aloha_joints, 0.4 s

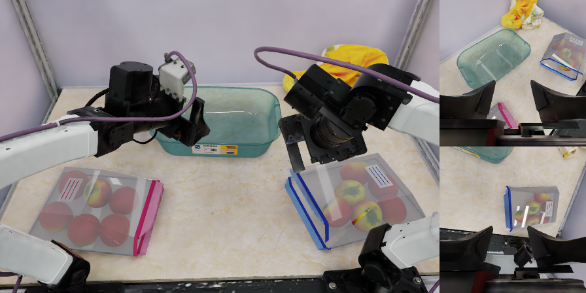R joints 54 60 67 -74 30 35, 167 -192 221, 59 -1 -80, 17 -98 14, 85. L joints -36 69 49 -1 8 3, 303 57 223, 66 -66 -36, -71 -70 0, 86. Camera -332 30 750, 72 -4 -69, -6 -100 0
[-0.625, 1.204, 0.848, -0.010, 0.147, 0.060, 0.99, 0.947, 1.042, 1.171, -1.288, 0.521, 0.613, 0.99]

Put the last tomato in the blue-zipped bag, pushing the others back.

[-0.625, 1.204, 0.848, -0.010, 0.147, 0.060, 1.00, 0.947, 1.044, 1.205, -1.293, 0.597, 0.599, 1.00]
